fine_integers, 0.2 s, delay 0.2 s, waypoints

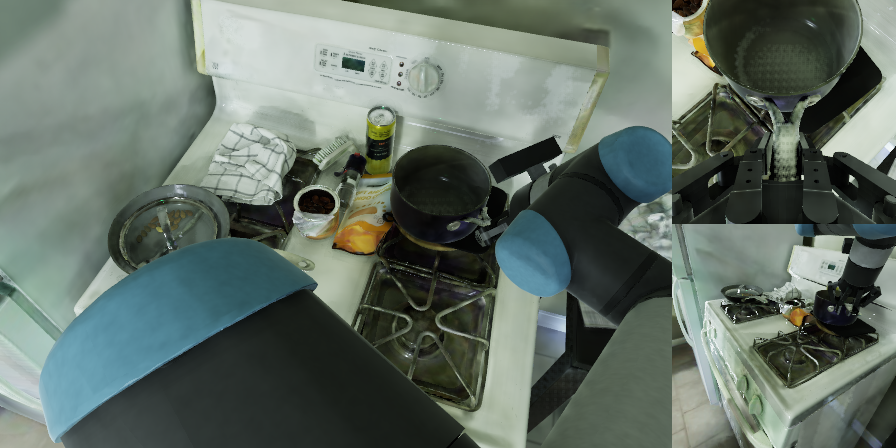R 645 -91 162, 28 31 -91, 72 -69 -1, 22. Camera 147 -2 778, 57 19 -80, 31 -95 0
64495,-9097,16244,-26761,-11315,-5776,2179

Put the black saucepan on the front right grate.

64609,-9130,16971,-26792,-11390,-5920,0
